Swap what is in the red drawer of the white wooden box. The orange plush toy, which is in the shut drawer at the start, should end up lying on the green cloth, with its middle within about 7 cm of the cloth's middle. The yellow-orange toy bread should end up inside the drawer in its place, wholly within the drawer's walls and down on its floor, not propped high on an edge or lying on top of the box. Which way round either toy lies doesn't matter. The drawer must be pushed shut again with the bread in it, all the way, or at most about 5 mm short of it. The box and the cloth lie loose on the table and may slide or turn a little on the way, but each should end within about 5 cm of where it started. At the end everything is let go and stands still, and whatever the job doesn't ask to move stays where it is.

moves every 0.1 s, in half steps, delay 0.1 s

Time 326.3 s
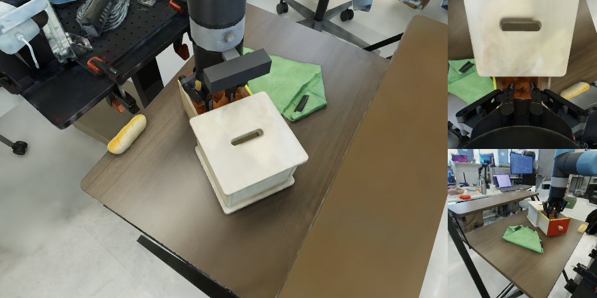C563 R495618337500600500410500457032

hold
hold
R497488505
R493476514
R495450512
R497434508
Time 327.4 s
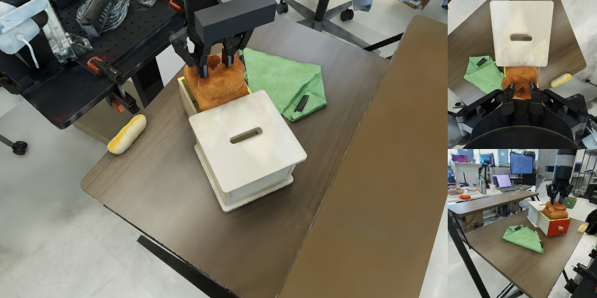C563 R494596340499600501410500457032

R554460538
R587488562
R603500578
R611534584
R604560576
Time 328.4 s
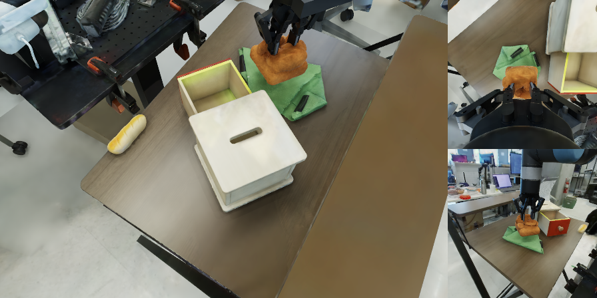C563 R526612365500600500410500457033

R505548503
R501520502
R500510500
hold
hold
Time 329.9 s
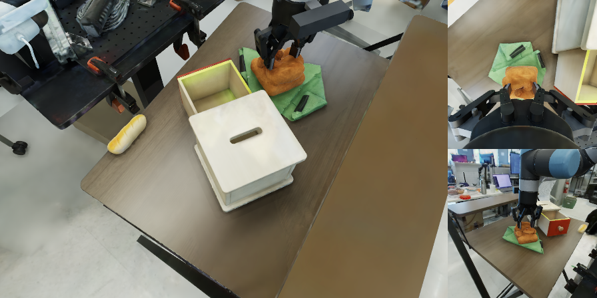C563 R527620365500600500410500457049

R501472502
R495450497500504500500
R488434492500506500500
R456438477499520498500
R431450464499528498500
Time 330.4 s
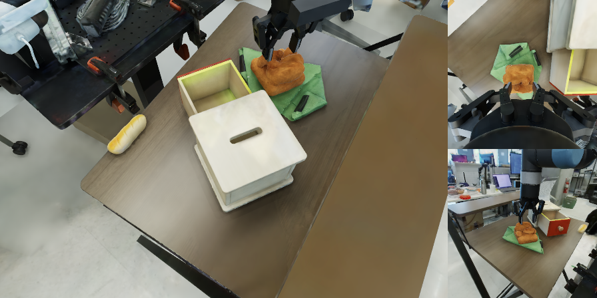C563 R525612365499600501408499460050

R400456450499542498500
R388454442499546498500
R375458439499550498500
R375464439499550498500
R373476441500550500500
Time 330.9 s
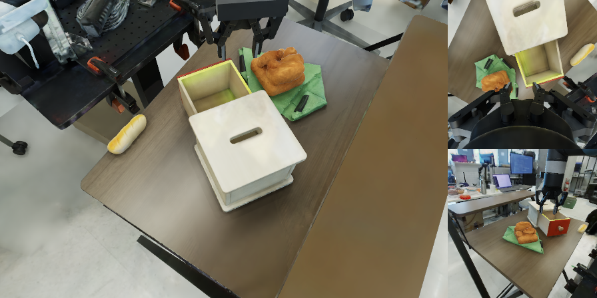C563 R501603353500600500400500492050

R372486439500550500500
R372494439500548500500
R372496439499548498500
R372498439499548498500
R371500441500548500500
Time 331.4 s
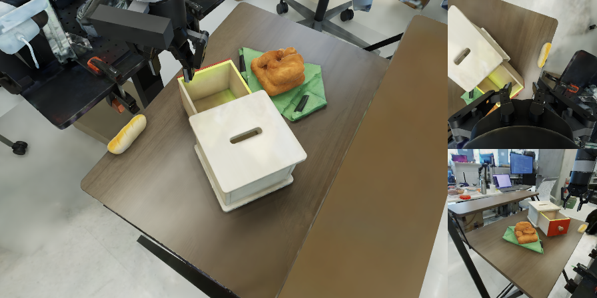C563 R472602339500600501405500531050

R386518446500542500500
R401536454498536501500
R434564467497524500500
R455578479500518500500
R481568490500508500500
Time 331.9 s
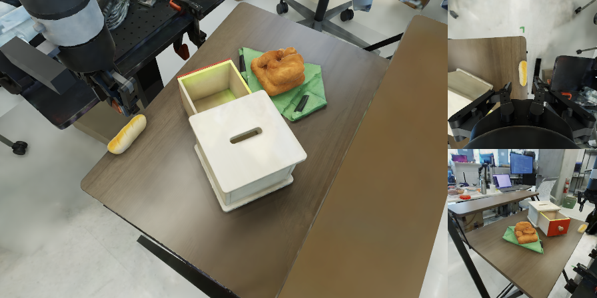C563 R449610329500600500417500556050

R490548495
R499522498
R500508500
hold
hold
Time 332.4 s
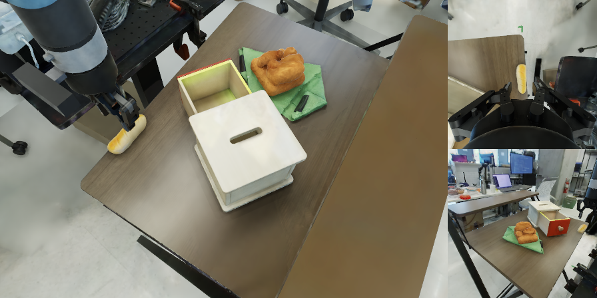C563 R448618328500600501419499558050

R502514499500498500500
R503528500500494500500
R503552500
R503564500
R502560499
R501544502
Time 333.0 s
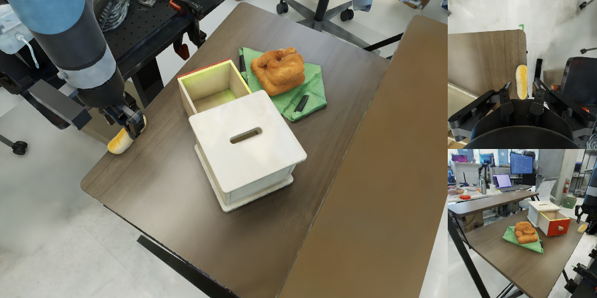C563 R448628328500600501417499556050

R501520502500500500460
R501510502500500500460
R500500500500500500460
R500500500500500500466
R500500500500500500479
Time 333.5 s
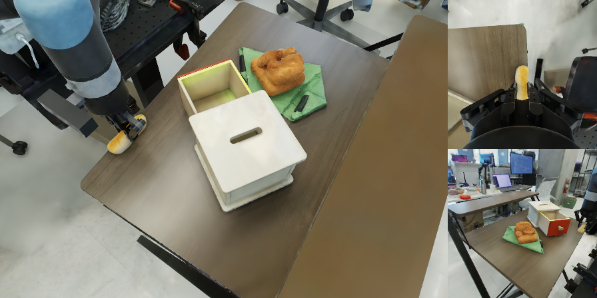C563 R448632328500600501417499556021

R502500499500500500479
R502500499500500500479
R500484500
R500468500
R502426499
R500394497
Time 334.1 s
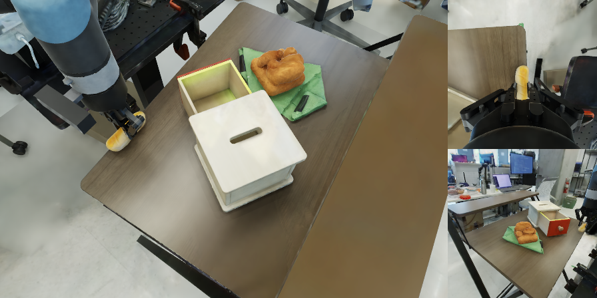C563 R448629329499600501417499556021

R502366496
R502364496
R520394501499496498490
R538424507499492498490
R581466519499486498490
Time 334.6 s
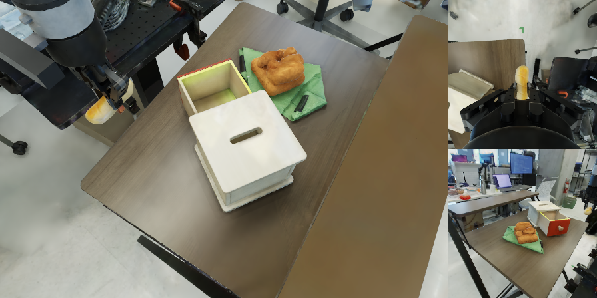C563 R450603329500600501417499555021

R610486526497480500490
R638502536500476500490
R645504538500474500490
R639504537500476500490
R628506534499476498490
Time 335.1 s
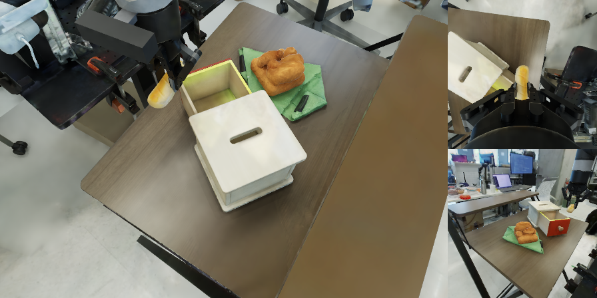C563 R477601336500600501409499541021

R592502523500484500490
R563502514500488500490
R528500505
R511500501
hold
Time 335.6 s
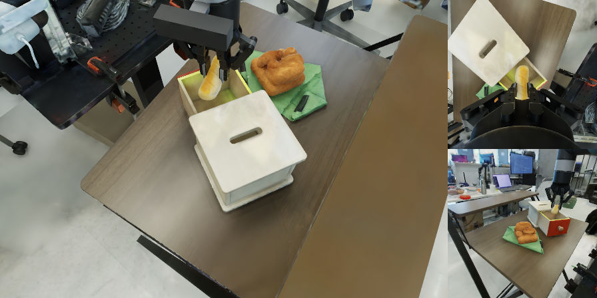C563 R493602341500600501405500531021

hold
R502514499
R502530499500502500490
R502560499
R501580502
R500588503
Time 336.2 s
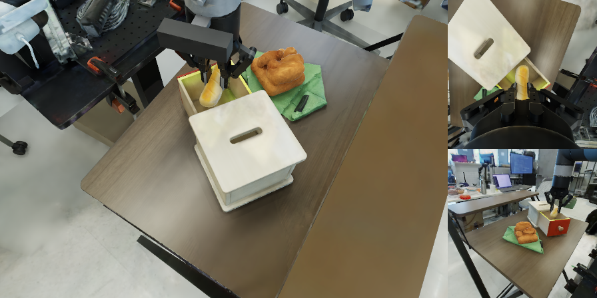C563 R493609340500600501405500531021

R498584504
R498564501
R498548501
R498524501500500500514
R498512501500500500509
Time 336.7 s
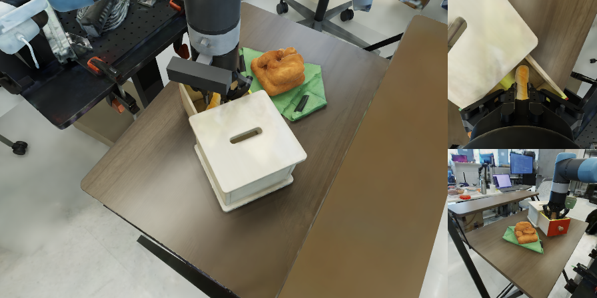C563 R493624341500600500405500531021

R498504501500500500509
hold
hold
hold
hold
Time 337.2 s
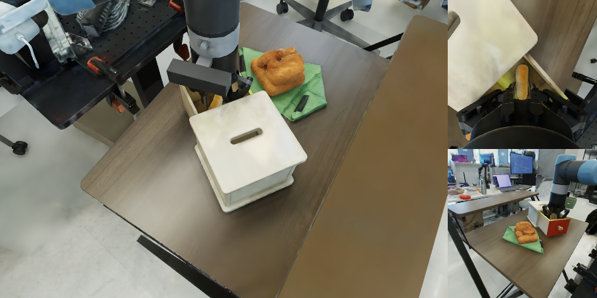C563 R493625341500600500405500531030

R500486500
R500472500
R500434500500494500500
R502408499500488500500
R498400507497476500470
R493416514496466498470
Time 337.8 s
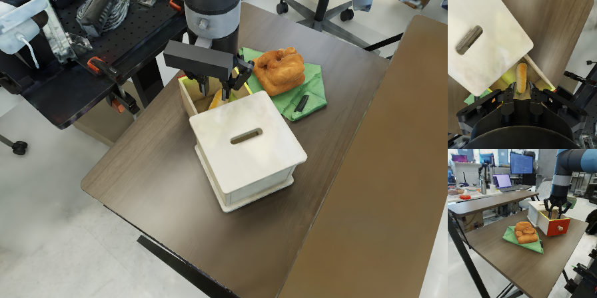C563 R493613341499600501404499526030

R480446544492456499470
R470468569489450499486
R459488592486446499500
R455494598485444498500
R463514583486450496500
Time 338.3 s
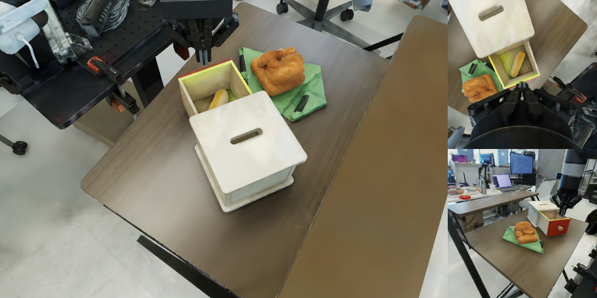C563 R487605355501600494401500490001

R473530563487456498499
R488560529490468498499
R498580510490474498499
R503572497492484497499
R503552497495488497499
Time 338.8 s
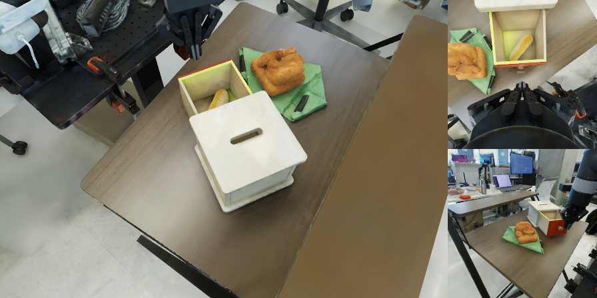C563 R482617365506599486408500462001

R502522499
R502510499
hold
hold
R504498489
R508498479
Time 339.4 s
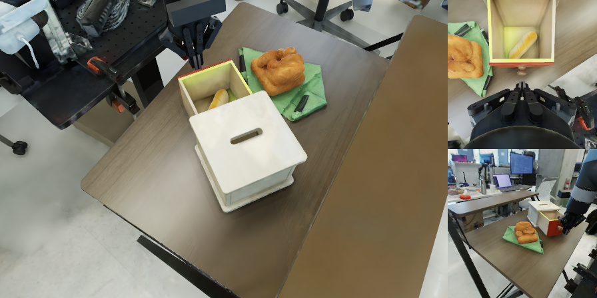C563 R482621364507599484409500458001

R520500459
R526500445
R533500428
R535498421
R538498416
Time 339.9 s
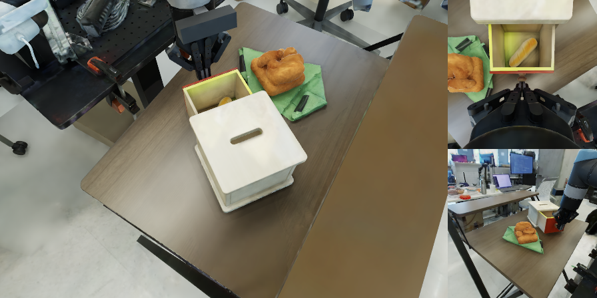C563 R488621353507599485409500458001

R540498415
R533500428
R526500442
R517500461
R513498470
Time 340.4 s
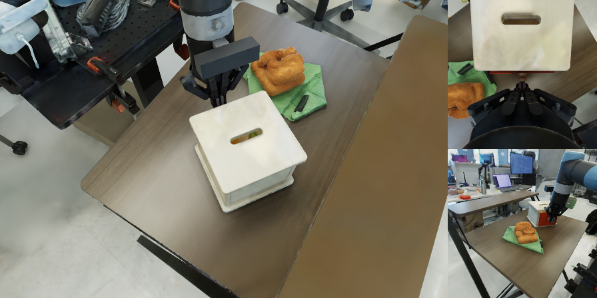C563 R495621338507599485409500458001

R507498483
R503498492
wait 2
R497494508
R490490519
R480466541496500498540
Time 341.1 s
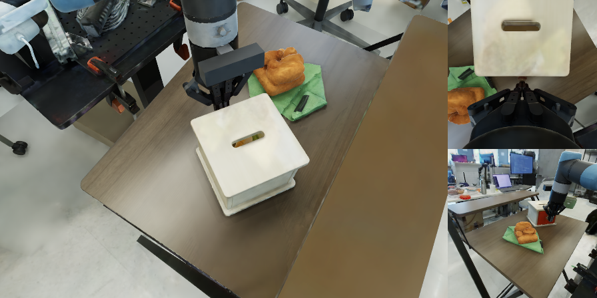C563 R496621336507599485409500458001

R475446556493500498540
R473422561488500495540
R477416555486500493540
R483434539488500495540
R490456528492500497540
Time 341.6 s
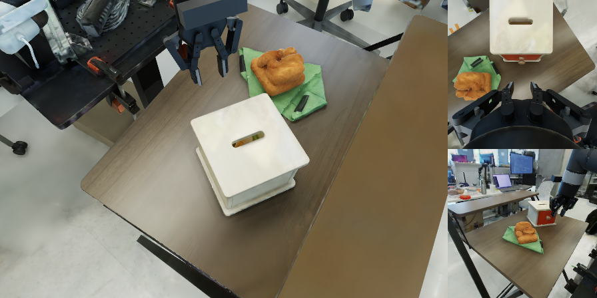C563 R490608347510597478409500458047

R498480513496500498531
R499488508499500498518
R501498502500500500505
R500498503
hold
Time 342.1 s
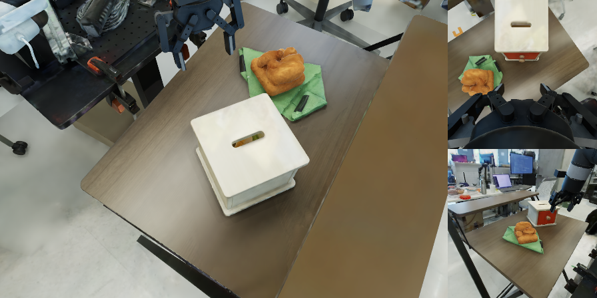C563 R489604349511596476409500458084

hold
hold
hold
hold
hold
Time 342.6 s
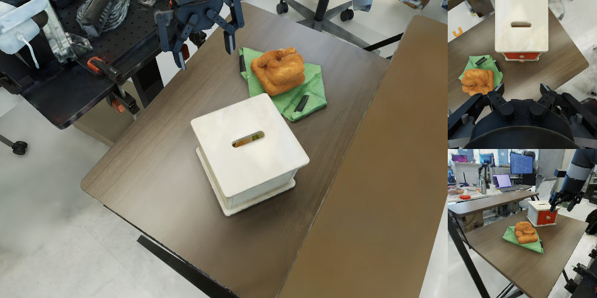C563 R489604349511596476409500458084

hold
hold
hold
hold
hold
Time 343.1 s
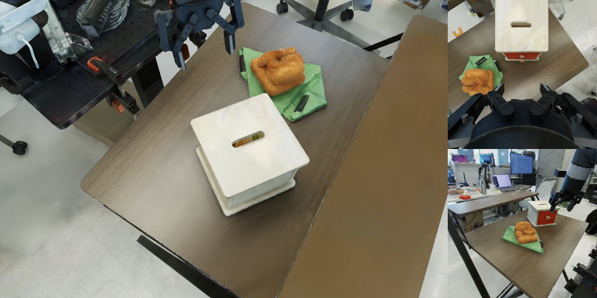C563 R489604349511596476409500458084

done
